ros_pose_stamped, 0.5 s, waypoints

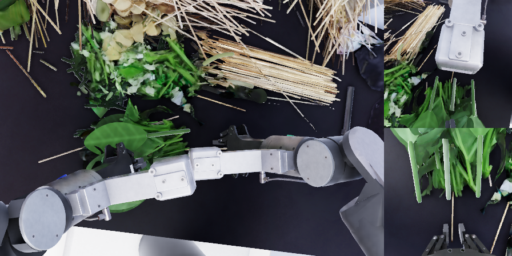R 260 0 27, -5 25 -97, 98 21 0, 17. L 213 150 77, 25 -52 -82, -90 -43 0, 0. Camera 264 237 715, 3 -25 -97, 19 -95 25
right_pose: {position: {x: 0.2598, y: 0.0003, z: 0.0275}, orientation: {x: -0.621, y: -0.773, z: -0.082, w: 0.100}}
right_gripper: {position: 0.0174}
left_pose: {position: {x: 0.2130, y: 0.1496, z: 0.0775}, orientation: {x: 0.807, y: -0.507, z: 0.256, w: 0.159}}
left_gripper: {position: 0.0000}

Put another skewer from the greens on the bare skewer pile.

right_pose: {position: {x: 0.2560, y: 0.0139, z: 0.0197}, orientation: {x: -0.621, y: -0.773, z: -0.082, w: 0.099}}
right_gripper: {position: 0.0180}
left_pose: {position: {x: 0.2131, y: 0.1499, z: 0.0775}, orientation: {x: 0.807, y: -0.507, z: 0.256, w: 0.160}}
